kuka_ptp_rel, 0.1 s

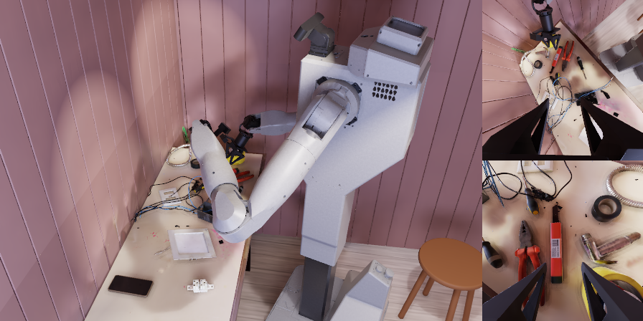R joints -8 -34 27 94 -7 -47 35, 554 -162 70, 36 44 -82, 74 -67 -4, 56. L joints 24 57 -35 -121 -3 20 67, 466 137 314, 15 -56 -81, -90 26 -35, 54. Torso joints -170. Base. Camera -359 1457 1335, 38 -73 -56, -89 -46 0

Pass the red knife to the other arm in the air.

R: PTP_REL {A1 -0.52, A2 0.00, A3 1.05, A4 -0.03, A5 -0.91, A6 0.00, A7 -0.47}
R: GRIP(48.0)
L: PTP_REL {A1 -0.20, A2 0.05, A3 -0.16, A4 -0.02, A5 -0.46, A6 -0.72, A7 -0.11}
L: GRIP(53.6)
